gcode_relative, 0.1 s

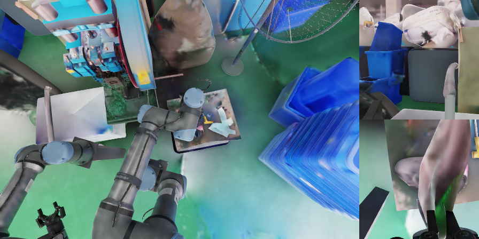R 367 -362 237, 0 0 -100, 43 -90 0, 10. L -341 310 63, 76 63 15, 64 -77 0, 87. Camera 160 -364 1118, 19 6 -98, 27 -96 0

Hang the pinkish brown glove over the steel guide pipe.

T1 G91 G1 X-6.2 Y7.8 Z23.1 A-0.1 B0.1 C7.3 S0.0
